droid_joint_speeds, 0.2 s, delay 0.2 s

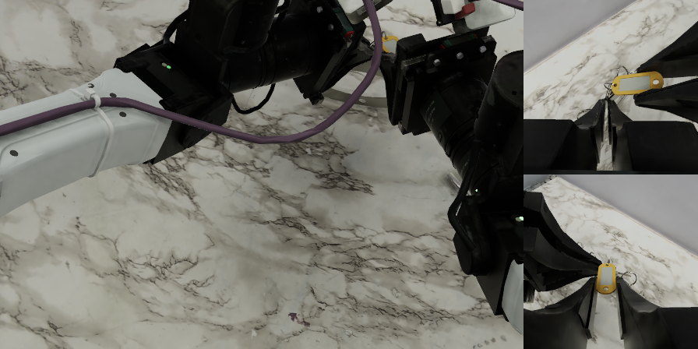R joints 28 118 85 20 -13 -4, 524 4 176, 74 63 -23, 65 -76 0, 21. L joints -22 120 84 19 20 7, 542 43 143, 72 -64 -29, -67 -74 -2, 2. Camera 134 -4 755, 36 14 -92, 37 -93 0

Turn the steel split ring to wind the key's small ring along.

[-0.01, 0.01, 0.00, 0.01, -0.01, 0.00, 1.00, 0.00, -0.01, 0.00, -0.01, 0.00, 0.00, 1.00]
